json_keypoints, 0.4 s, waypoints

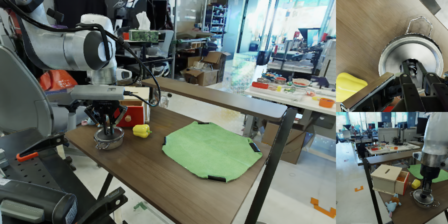R 504 196 51, 1 0 -100, -76 66 0, 17. Camera 244 -343 379, 65 64 -41, 72 -70 3
{"arm": {"points": [502.9, 196.2, 171.5, 517.6, 184.2, 51.5, 489.4, 208.7, 51.4]}}

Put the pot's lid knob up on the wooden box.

{"arm": {"points": [517.0, 206.7, 281.6, 523.5, 199.3, 161.6, 508.4, 212.6, 161.7]}}
